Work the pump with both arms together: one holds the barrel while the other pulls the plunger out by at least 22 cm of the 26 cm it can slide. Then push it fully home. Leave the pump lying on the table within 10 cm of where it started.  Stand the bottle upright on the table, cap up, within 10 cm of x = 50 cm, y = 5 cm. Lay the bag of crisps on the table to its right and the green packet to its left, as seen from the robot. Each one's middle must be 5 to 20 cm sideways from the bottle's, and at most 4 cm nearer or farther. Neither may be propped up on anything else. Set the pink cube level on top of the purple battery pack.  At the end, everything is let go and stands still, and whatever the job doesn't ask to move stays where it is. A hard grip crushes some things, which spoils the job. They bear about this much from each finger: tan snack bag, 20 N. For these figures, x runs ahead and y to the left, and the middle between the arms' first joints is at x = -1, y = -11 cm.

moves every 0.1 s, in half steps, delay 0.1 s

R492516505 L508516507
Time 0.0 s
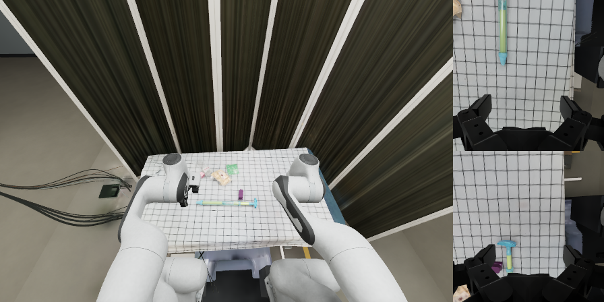C550 R579710347499600500498500400085e580626229 L452710346499600501502501400085e453626227

R483530511 L517530511
R471550518500500500491 L531550520500500500493
R464558524500500500491 L536558525500502500493
R462562523500500500494 L536562527500502500495
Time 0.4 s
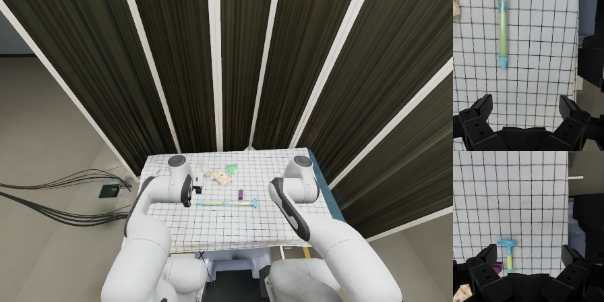C550 R575717349499600499499499400079e580624233 L456717348499600501502501400080e453624231

R475540516 L523540518
R477538516502500500493 L525538518500500498495
R473544518502500500493 L529544520500500498495
R462564521 L538564527
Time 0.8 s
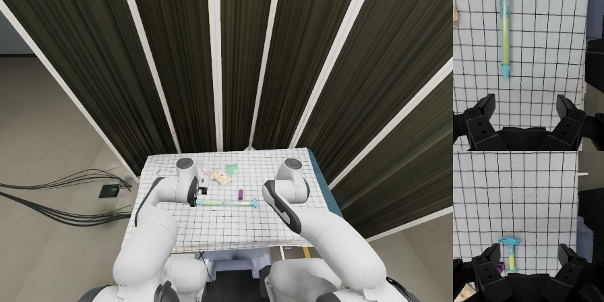C550 R569726353499600500499500400071e579621241 L461727352500600501501501400075e454621240

R473548518 L528550522
R475540518500502500493 L527540520502500500495
R469546518500502500493 L529542520500500500495
R460564523 L538562525
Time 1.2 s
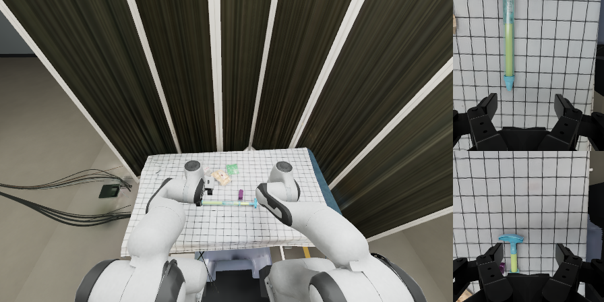C550 R564737356499600500499500400064e578619251 L467737356499600501501501400069e455619251

R472546520 L529548520
R476538520500500500493 L526540522502502498495
R470544520500500500493 L531544520502502500495
R460564523 L538564525
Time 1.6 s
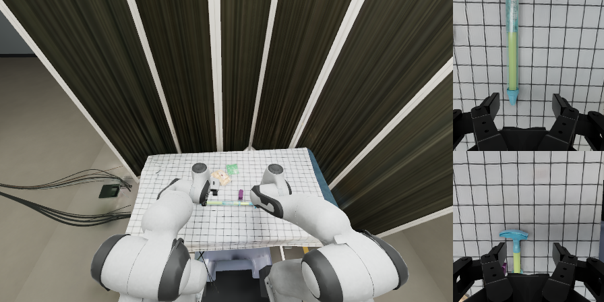C550 R558747360500600500499500400057e576618264 L473747360500600501500501400064e456618263

R473548518 L529550520
R479538517502500498494 L521536522500500500496
R479534515502500498494 L521532518
R475544516 L525542518
